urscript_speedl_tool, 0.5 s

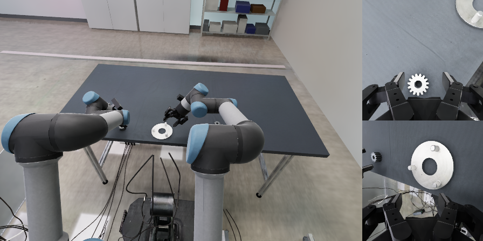R -42 818 788, -59 81 -7, 81 59 0, 62. L -344 883 837, 36 90 25, 58 0 -82, 62. Camera 947, 2 71 70, 100 -3 0

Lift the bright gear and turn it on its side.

speedl(in_tool([0.001, -0.021, -0.069, 0.36, -0.28, 1.22]), a=5) # right
rq_move(70) # right
speedl(in_tool([0.001, 0.002, 0.002, 0.00, 0.00, 0.00]), a=5) # left
rq_move(69) # left
